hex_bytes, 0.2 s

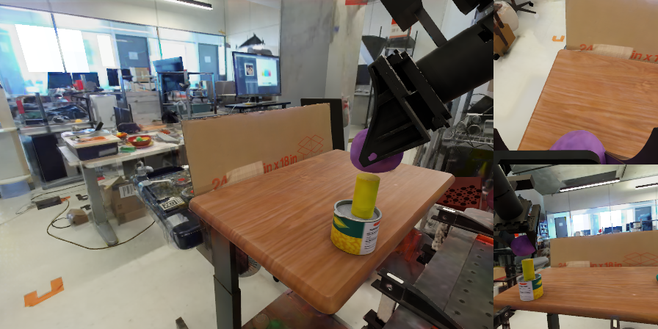R 171 95 310, -63 62 47, 60 0 80, 53. Camera 240, 0 33 94, 100 1 0

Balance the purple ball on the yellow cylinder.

7F98018068008008000E8
